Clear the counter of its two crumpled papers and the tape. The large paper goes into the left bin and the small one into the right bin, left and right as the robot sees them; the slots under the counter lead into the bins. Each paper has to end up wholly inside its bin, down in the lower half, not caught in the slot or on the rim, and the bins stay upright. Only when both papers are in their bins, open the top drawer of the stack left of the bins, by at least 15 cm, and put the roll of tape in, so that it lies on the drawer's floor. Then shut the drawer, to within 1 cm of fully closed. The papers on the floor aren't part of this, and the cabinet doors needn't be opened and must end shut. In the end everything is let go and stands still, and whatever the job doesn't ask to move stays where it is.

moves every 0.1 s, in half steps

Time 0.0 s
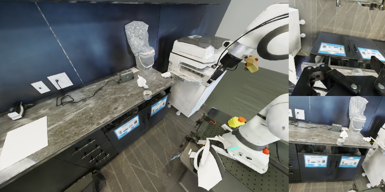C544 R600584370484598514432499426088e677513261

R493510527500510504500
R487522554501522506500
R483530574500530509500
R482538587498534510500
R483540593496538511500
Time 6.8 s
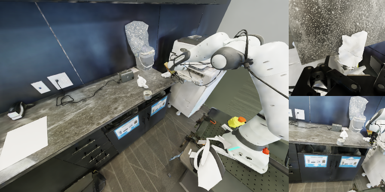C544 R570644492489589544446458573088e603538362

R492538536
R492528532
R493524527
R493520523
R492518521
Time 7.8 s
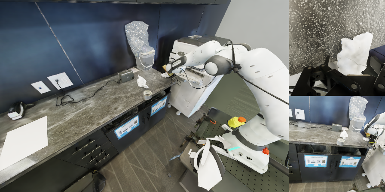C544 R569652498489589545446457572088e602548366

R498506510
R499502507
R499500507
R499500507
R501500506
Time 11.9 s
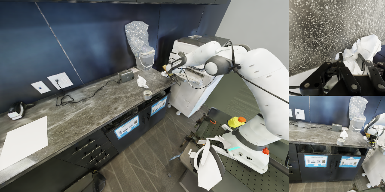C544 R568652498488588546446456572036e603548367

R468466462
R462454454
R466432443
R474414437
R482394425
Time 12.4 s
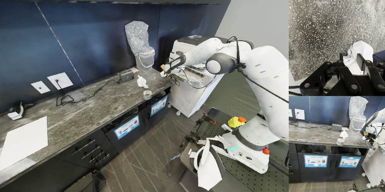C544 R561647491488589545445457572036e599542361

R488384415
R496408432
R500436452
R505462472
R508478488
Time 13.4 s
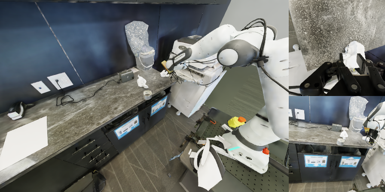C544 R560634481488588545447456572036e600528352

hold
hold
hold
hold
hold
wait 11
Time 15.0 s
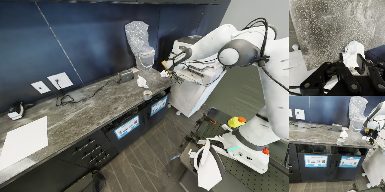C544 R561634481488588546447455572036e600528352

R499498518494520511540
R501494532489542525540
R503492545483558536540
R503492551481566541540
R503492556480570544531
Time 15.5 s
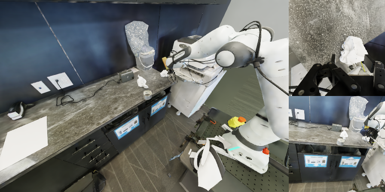C544 R562632486486589545478453586071e600531354

R499494555479570547522
R494498555479570547512
R494502555479570547500
R492506556479570547500
R492508554480570548500
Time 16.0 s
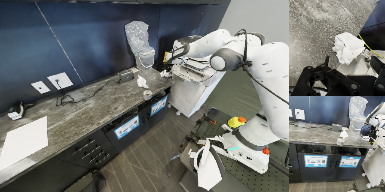C544 R563632495482589542530464588088e600537359

R490510555480570548500
R490508555480570548500
R488506542485548535500
R486502528491528524500
R484500514493512514500
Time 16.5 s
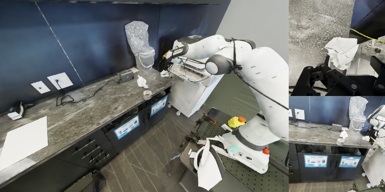C544 R564633502479588543564479574088e601544364

R483498506494504511500
R486496502495502509500
R487496501495500509500
R494498501496500506500
hold
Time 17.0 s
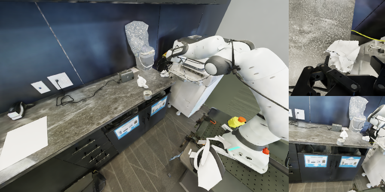C544 R562633503476588542567484573088e601546365

hold
hold
hold
hold
hold
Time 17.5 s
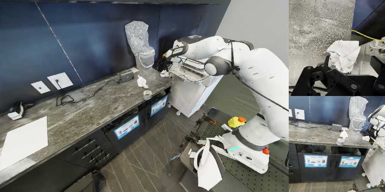C544 R562633503475588541566484573088e601546365

hold
hold
R490512522504512509500
R479526547508524518500
R473542567511534524500
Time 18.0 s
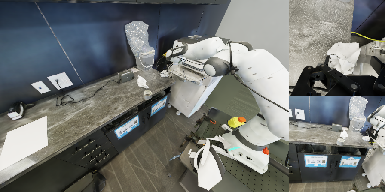C544 R561634505473586543570487570088e601549366

R471554577511538526500
R474546564510530522500
R475546553509522516500
R479540542508514512500
R483526534507510510500
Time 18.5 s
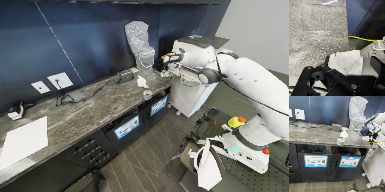C544 R558644513472583549579491560088e602564370

R485524529506508508500
R487520524505508506500
R488520521505508506500
R490514516504506505500
R491512515504506505500
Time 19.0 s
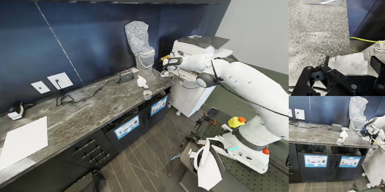C544 R557649515472582550580492559088e603571372

R493510514504506505500
R495512513503506503500
R495514513502506504500
R495514513502506504500
R496510511502506504500
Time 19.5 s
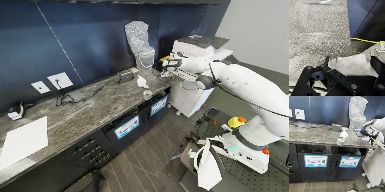C544 R556651516471581551581492559088e604576373

R497506508
R499502507
R498498505
R500498504
hold
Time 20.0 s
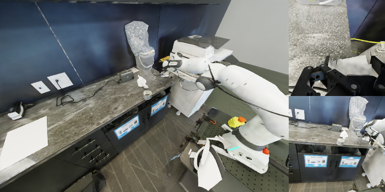C544 R555652517471581551581493558088e605578373

hold
hold
hold
hold
hold
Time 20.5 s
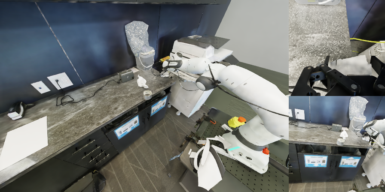C544 R556652517471581552582493557088e605578373

hold
hold
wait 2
R492500493
R484498485
R477498478
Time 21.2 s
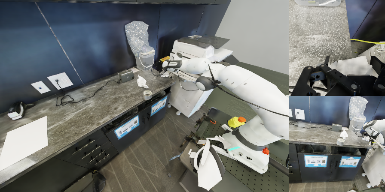C544 R554651517471580553582493557088e605578373

R475500469
R477500460
R481496454
R485494447
R487492442
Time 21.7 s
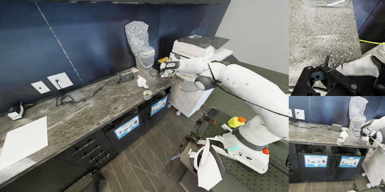C544 R549652513471579554582492556088e601574371

R491492441
R495492441
R500492445
R504492456
R506492460
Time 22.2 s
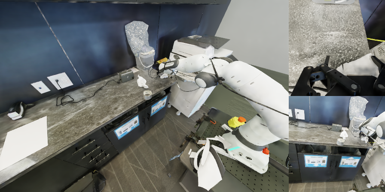C544 R546652507472580554582491556088e597568368

R507492462
R504492461
R502492460
R501490462
R505490467
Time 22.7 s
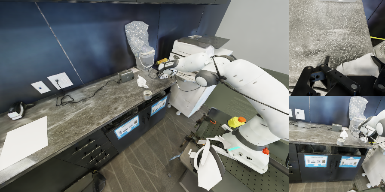C544 R545652504472580553582492556088e596565367

R507490473
R510490478
R511492480
R509492481
R509492481
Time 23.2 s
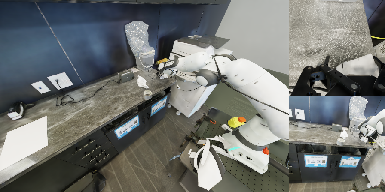C544 R545652503471580553582492556088e595563366

R509494481
R510500482
R512508488
R510512493
R507510497
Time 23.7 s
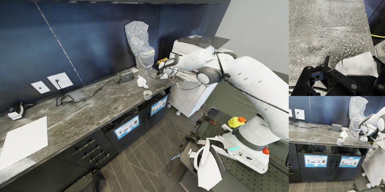C544 R546651501471581552582493557088e595559365

R503506501
R500500504
R498498505
R496498506
R496498506
R498498505
R498498505
R498498505
R497498503
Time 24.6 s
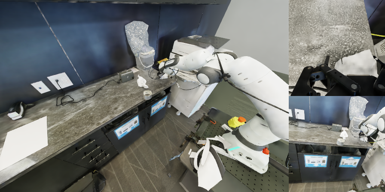C544 R547651501471581552582493557088e595559365

R497500503
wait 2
R501504502
R501504502
R501504502
R494504487
R490504472
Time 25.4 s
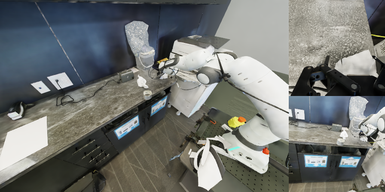C544 R546651501471580552582493557088e594559365

R484504459
R482504446
R485500439
R489494437
R504480456
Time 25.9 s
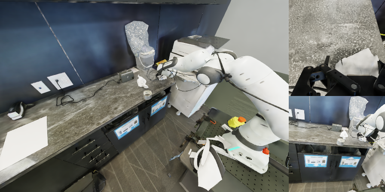C544 R542653495471580553582492556088e592557362

R518470477
R532444479
R539424474497498497500
R551414453494486492500
R560412434489476485500
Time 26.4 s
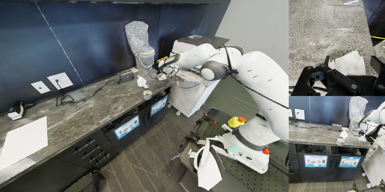C544 R546642495471579554581490558088e593548360

R571420413482464480500
R578426401480456474500
R564450414482466480500
R543472430485478487500
R526492446490488492500
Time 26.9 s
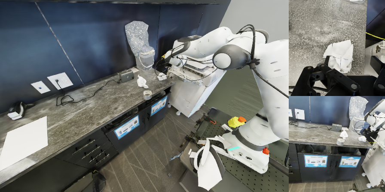C544 R554631487470585543568487572088e599533355

R517506460492492493500
R514508467495494494500
R508504470496494495500
R506498475497496497500
R503492483
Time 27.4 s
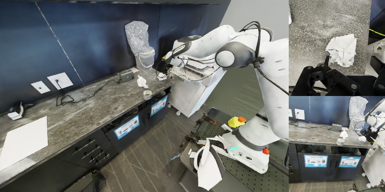C544 R556632483471587541566487574088e600530354

R503492492
R501496497
hold
R500504504
R500504504
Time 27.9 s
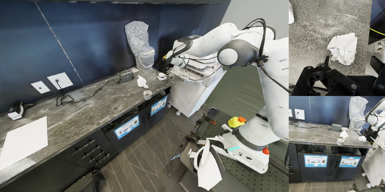C544 R556631482471587540566488574088e601529353

R500504504
R500502504
R501502506
R501502506
R498502505
R498502505
R501502506
R498502505
R499502507
R499502507
R499500507
R499500507
R500498504
hold
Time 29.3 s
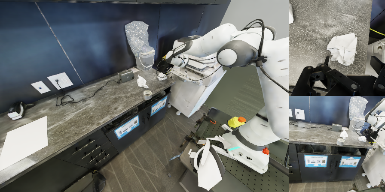C544 R556632482471587540566487574088e601529354

hold
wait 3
R501502497509466485500
R501506497518432468500
R503506497526404455500
R502506495529392452500
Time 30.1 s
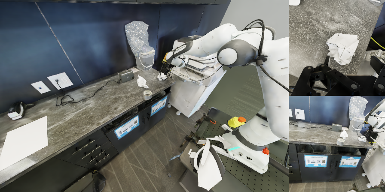C544 R556633482472588539535472589088e602529355

R502504495530386449500
R503502492530384449500
R502500490530382449500
R501498488530382449500
R501498487530380449500
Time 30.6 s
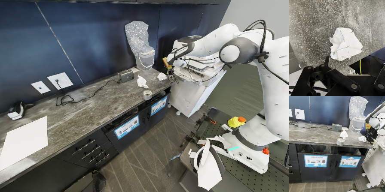C544 R557635483474590536456456578088e606530358

R500498485530380449500
R502500484529378452500
R502502484527378453500
R502504486528378455500
R505504487527378453500
